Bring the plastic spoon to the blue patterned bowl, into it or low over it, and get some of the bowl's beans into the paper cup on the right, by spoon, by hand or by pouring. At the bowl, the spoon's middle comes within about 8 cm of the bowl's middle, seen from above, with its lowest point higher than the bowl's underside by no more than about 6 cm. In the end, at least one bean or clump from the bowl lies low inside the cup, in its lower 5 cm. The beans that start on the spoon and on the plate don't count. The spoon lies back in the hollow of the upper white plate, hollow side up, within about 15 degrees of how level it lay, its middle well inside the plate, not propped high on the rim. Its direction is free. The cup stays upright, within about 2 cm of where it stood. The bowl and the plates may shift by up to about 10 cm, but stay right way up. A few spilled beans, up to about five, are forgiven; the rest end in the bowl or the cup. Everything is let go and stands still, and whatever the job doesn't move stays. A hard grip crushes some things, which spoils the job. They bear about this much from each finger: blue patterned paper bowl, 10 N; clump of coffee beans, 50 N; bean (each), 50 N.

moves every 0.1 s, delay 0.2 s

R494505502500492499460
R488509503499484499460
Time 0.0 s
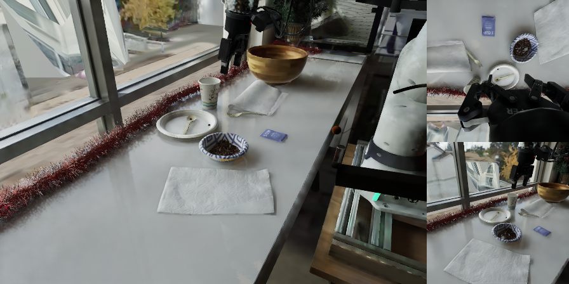C531 R511568466487599506452500412087e611461399

R482513506499478498460
R478515509499475498460
R475515510499474498460
R474516511498474499470
R473515511498473499479
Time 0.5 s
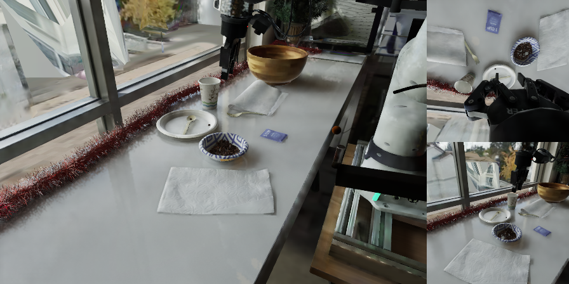C531 R508572466489599504471501404052e607461402

R474515511499473499488
R474514511499473498500
R475514510499473498500
R475514509499473498500
R476514509499473498500
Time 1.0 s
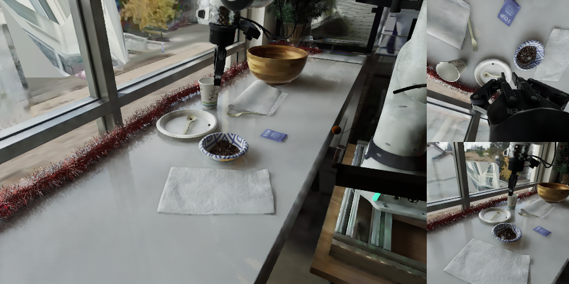C531 R500578469491600500505501400026e596463408

R476514509499473497500
R477514508499473497500
R476513508499473497500
R476513507499473497500
R476513507499473497500
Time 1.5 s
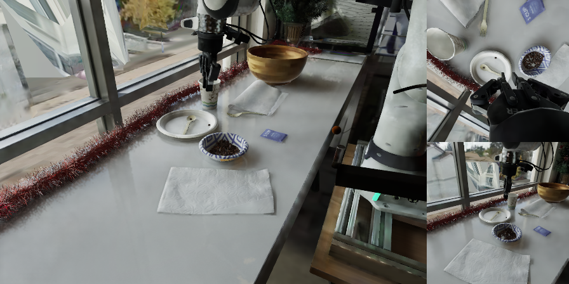C531 R493584472494600499538501407026e586466413

R476514507499473497500
R477514507500473497500
R478515508500473497500
R479516509501472497500
R480516510501472497500
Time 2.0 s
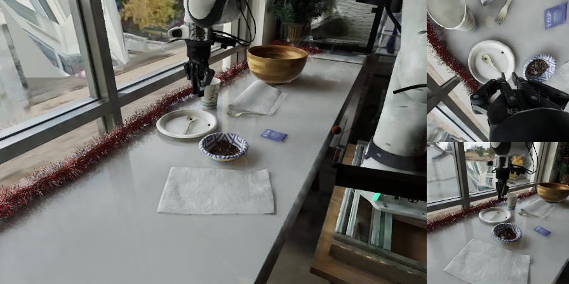C531 R485590473497600498566500425026e577471417

R482518511501472497500
R483519511501473498500
R485523511501473498500
R487524510501475499500
R489520509501480499500
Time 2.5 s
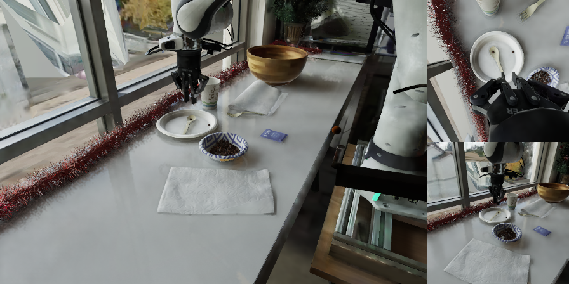C531 R478597475500600499587499451026e570476421

R491518508501484500500
R493515508501487501500
R494513507500489502500
R495511507500491502500
R495509507500492502500
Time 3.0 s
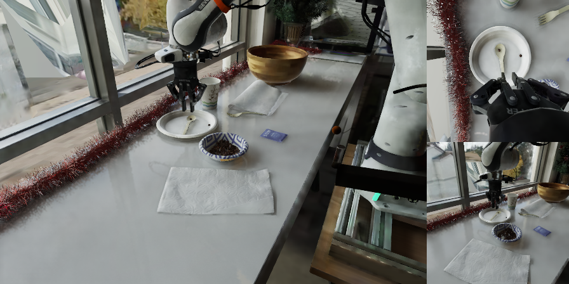C531 R477605475503600500596497471026e565480424

R495508506501492502500
R495508505501492502500
R496509505501493501500
R496506505500495501500
R496504505500496501500
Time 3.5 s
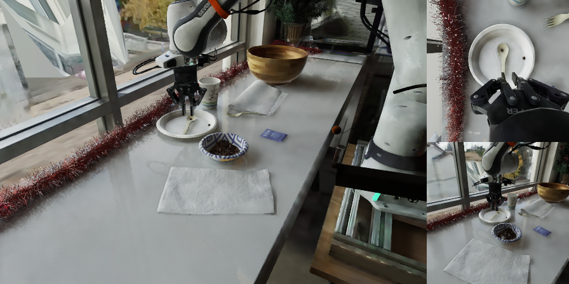C531 R476609476502600500598498479026e564481425

R496501506500497502500
R496499506501498502500
R496499506
R496499505
R497499504
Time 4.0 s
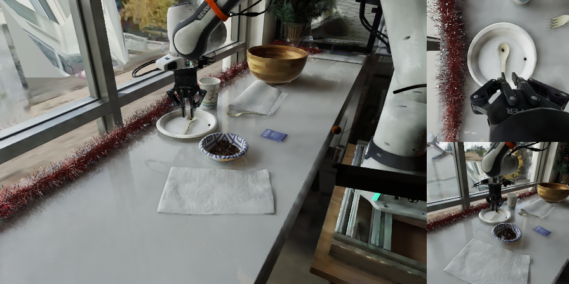C531 R476610476502600500598498482026e563482426

R498500503
R499500502
hold
hold
hold
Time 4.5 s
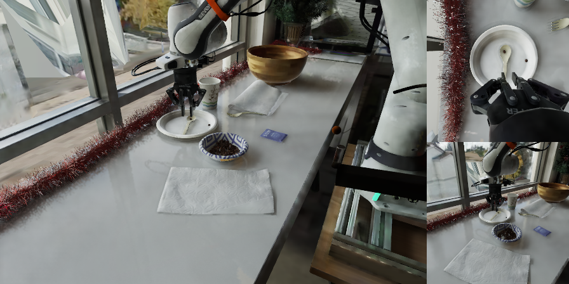C531 R475610477501600500599499483026e563482426

hold
R500508500
R499515500
R499521499
R499522499
R499519500
R499512500
R499508501
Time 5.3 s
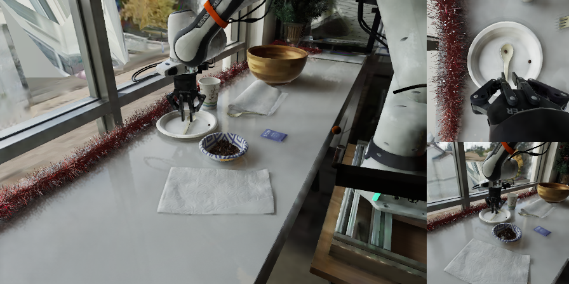C531 R475615477501600500599499484026e561484428

R499506501
R499507500
R500508500
R500510500
R500507500
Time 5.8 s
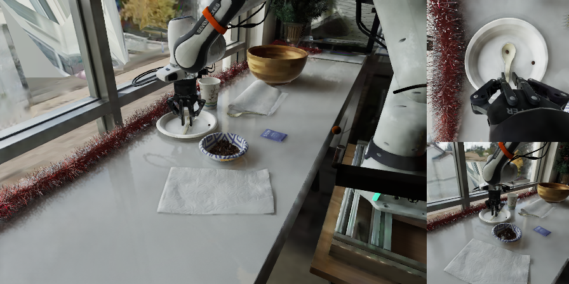C531 R475619477501600500599499484026e560486429

R500504500
hold
hold
hold
hold
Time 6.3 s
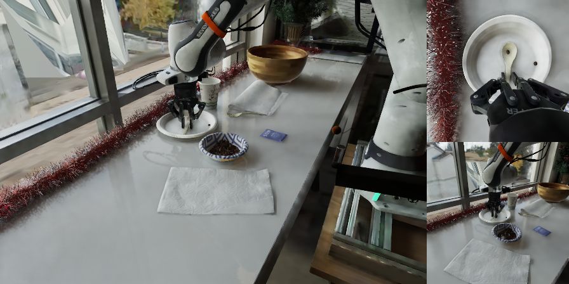C531 R475621477501600500599499484026e559488429

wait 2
R501500500500501500474
R501500500500501500474
R501500500500500500476
R501500500500500500486
R501500500500500500490
R501500500500500500490
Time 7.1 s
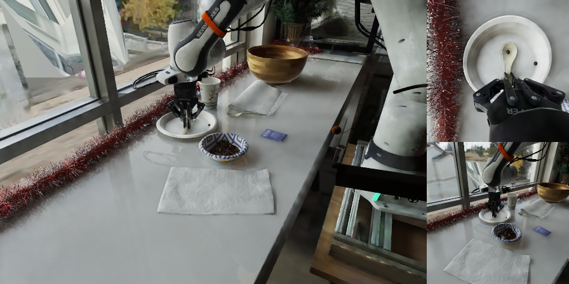C531 R475621477501600500599499483010e559487429

R501500500500500500490
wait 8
R501484498
R502468496
R509457485
R517450473
R527461461
R534474454
R537487450499500497490
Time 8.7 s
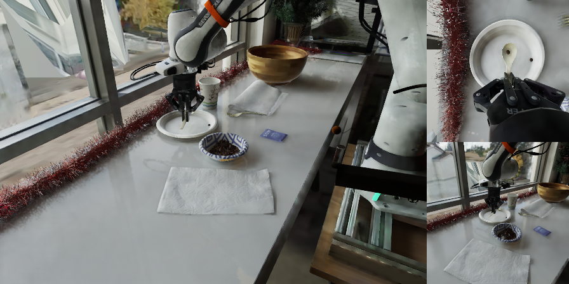C531 R474612475499600501599502483010e563483426

R537494450
R534495452
R532495454
R531494455
R531493456
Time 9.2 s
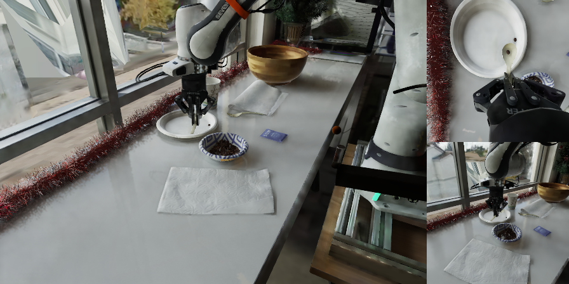C531 R485609458502600500599498484010e571474419

R531492456
R530493456
R529493459
R526494464
R521494472
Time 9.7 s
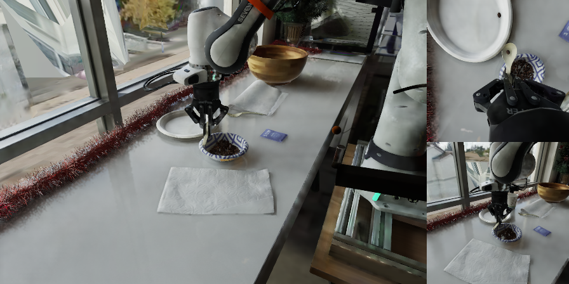C531 R494610441502600500599498484010e579469412

R517496477
R513498482
R510499485
R508499487
R506499489
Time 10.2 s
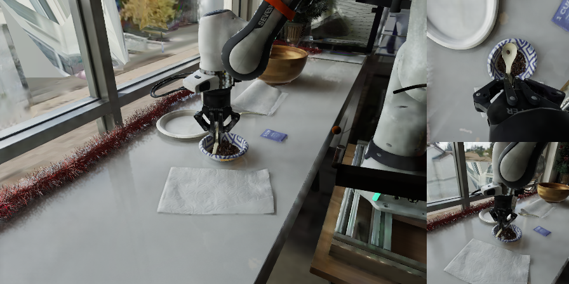C531 R501610431502600500599498484010e584466408

R505498490
R504498490
R504498490
R503497491
R502496494
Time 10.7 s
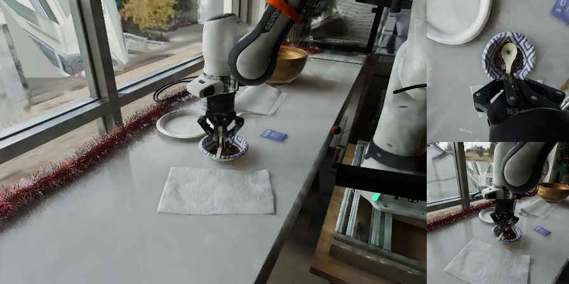C531 R503612427502600500599498484010e585466407

R501495496
R500495498
R500495498
R500495498
R500496499
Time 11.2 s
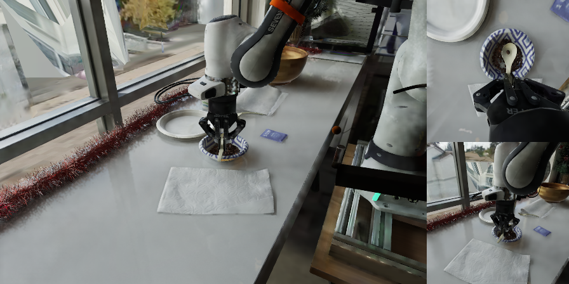C531 R504612426502600500599498484010e585466406

R500498500
hold
hold
hold
hold
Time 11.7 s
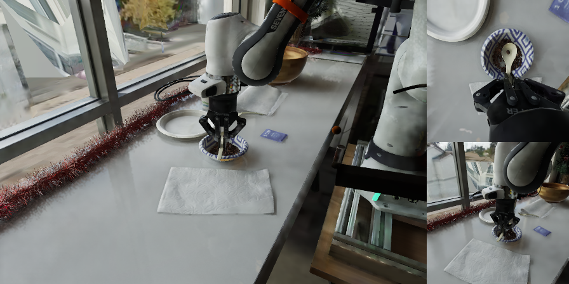C531 R504611426501600501599499484010e586465405

hold
hold
hold
hold
R493496512
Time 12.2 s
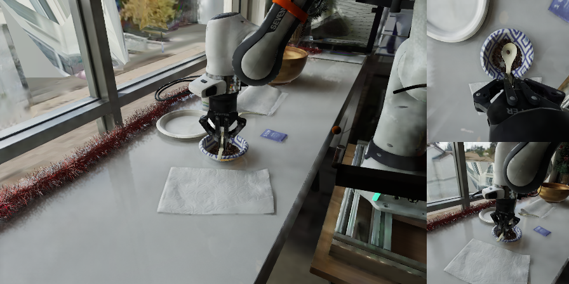C531 R504611426501600501599499483010e586465406

R486491524
R480487535
R476490542
R474495545
R474500545499499497490
R473504545498499497490
R472506545498498497490
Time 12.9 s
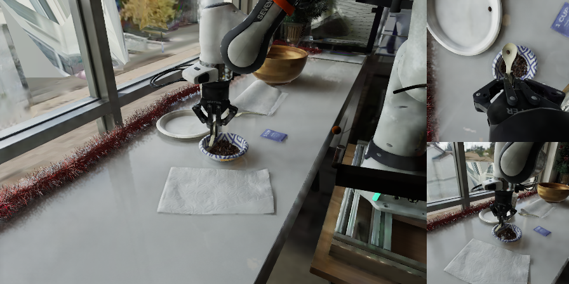C531 R498606438498600502598502482010e585466408

R472506546499498497490
R472506546499498497490
R472505546499499497490
R472505546498498497490
R472505546498498497490
